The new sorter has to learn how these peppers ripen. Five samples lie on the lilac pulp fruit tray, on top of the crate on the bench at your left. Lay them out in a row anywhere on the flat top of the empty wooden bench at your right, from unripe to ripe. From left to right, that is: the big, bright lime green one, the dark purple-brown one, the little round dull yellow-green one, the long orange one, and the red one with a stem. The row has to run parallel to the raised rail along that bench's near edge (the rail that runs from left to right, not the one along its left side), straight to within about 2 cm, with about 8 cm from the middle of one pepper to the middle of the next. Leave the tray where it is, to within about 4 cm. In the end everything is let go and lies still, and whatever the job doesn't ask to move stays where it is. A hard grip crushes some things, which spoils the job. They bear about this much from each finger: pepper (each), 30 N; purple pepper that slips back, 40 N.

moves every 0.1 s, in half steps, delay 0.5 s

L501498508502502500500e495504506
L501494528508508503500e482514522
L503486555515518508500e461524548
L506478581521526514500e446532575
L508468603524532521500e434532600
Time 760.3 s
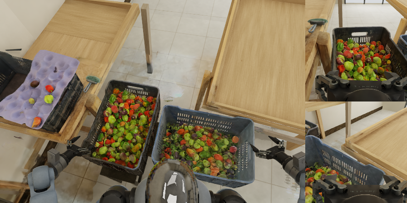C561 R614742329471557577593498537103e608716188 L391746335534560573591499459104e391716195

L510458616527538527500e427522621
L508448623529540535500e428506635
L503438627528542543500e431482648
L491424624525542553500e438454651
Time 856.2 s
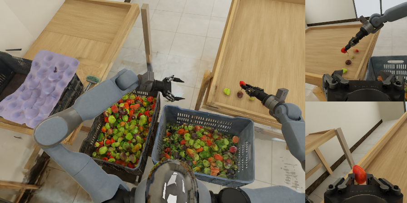C561 R622750414462545581592528527024e641699266 L524700379585552511498523403085e399643306

R612540451482512482500e500500504
R580528462487510489500e500502504
R546514479493506493500e500500504
R519508490e500500502
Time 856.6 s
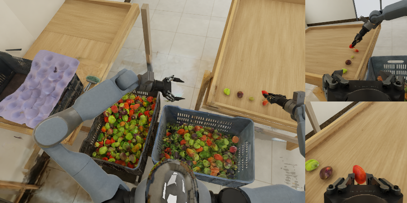C561 R659766406483565574599508515024e640699267 L524700379585552511498523403085e399643306

R502502498
hold
hold
hold
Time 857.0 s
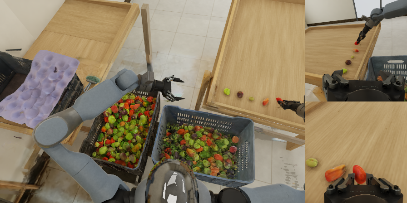C561 R676772398495573568600499508024e640699268 L524700379585552511498523403085e399643306

R502514498
R504524498
R504528496
R504526496
R504526498e499490514
R502520498e499484514
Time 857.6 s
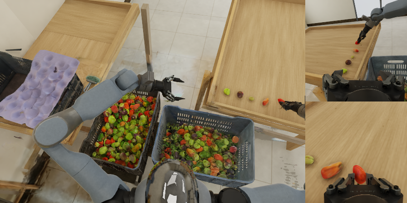C561 R676773398495574568600499508024e640699269 L524700379585552511498523403085e399643306

R506510499
R506506499500500500516
R504504498500500500516
R502504496500500500512
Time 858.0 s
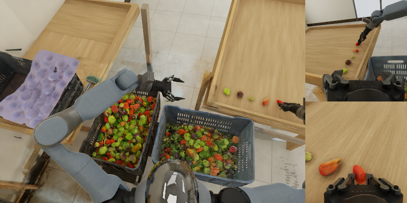C561 R676779398494573568600500508024e640699270 L524700379585552511498523403085e399643306

hold
hold
hold
hold
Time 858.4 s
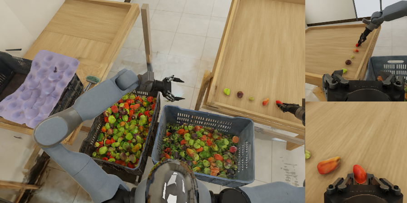C561 R677780398495573568600500508037e640698271 L524700379585552511498523403085e399643306

R503490492500500500521
R501480486500500500521
R502474484500500500515
R499472486500500500505
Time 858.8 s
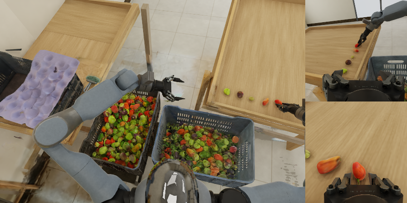C561 R677780398495573568600500508039e640698271 L524700379585552511498523403085e399643306

R497472488e504478482
R497472488e504478482
R501474486
R502474484
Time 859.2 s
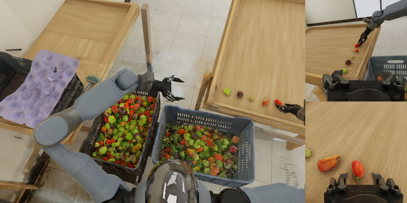C561 R678778395495574567600500508058e640697268 L524700379585552511498523403085e399643306

R500476482
R497482492
R499480494
R499476488
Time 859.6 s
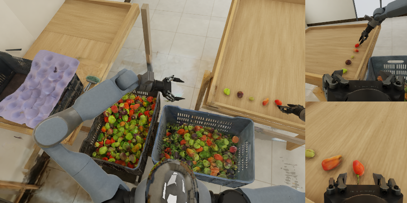C561 R678773392495574567600500508059e641694264 L524700379585552511498523403085e399643306

R502470484
R499470486
R497480494
R498490500
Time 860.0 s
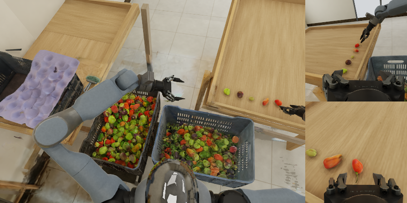C561 R678770389495574567600500508059e641693260 L524700379585552511498523403085e399643306

R498496502
R500496502
R500496502
R500496502
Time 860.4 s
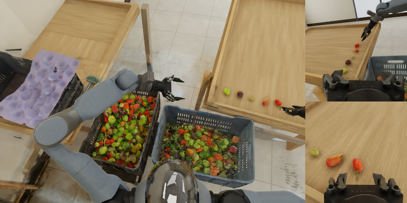C561 R678765385495574567600500508059e642693257 L524700379585552511498523403085e399643306

hold
hold
hold
hold
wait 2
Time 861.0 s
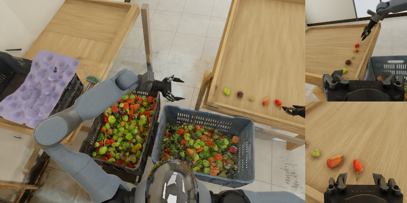C561 R678765386495574567600500508059e642693256 L524700379585552511498523403085e399643306

hold
hold
hold
hold
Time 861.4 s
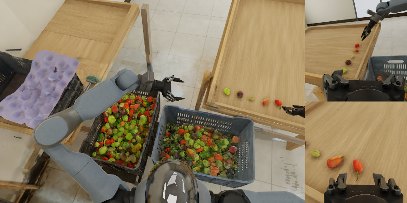C561 R678765386495574567600500508059e642693256 L524700379585552511498523403085e399643306

hold
hold
hold
hold
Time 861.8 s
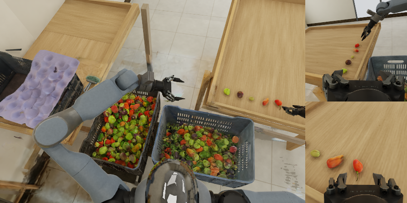C561 R678765386495574567600500508059e642693256 L524700379585552511498523403085e399643306

done
